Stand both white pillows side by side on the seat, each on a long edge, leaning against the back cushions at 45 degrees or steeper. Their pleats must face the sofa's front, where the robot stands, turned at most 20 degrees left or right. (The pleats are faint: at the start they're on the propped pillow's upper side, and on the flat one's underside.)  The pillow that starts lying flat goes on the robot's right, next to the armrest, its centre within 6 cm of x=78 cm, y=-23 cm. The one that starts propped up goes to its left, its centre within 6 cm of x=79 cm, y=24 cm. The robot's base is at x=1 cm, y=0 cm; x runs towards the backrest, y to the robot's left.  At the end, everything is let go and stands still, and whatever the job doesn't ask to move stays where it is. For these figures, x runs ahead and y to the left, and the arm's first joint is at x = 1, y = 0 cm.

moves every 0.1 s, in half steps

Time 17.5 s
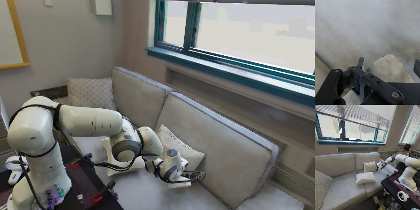C527 R549762470525596514403524507079e466623416

R441482566504508501500e494450566
R447482557502508500500e493452562
R444480562504510503500
R443478566504510503500
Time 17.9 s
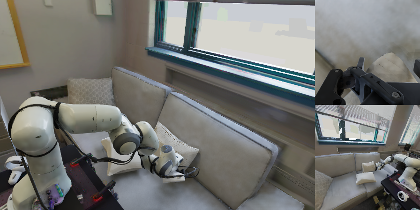C527 R542761481525595517403524510079e464621422

R451478553504510501500
R451478555506512501500
R448478561506512501500
R454480552506512501500
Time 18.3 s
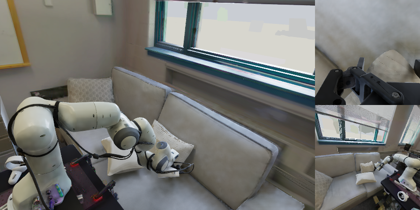C527 R536760491526594521404523514079e462620427

R450478559506512501500
R449476565508514501500
R457476556506512501500
R458474562508514499500
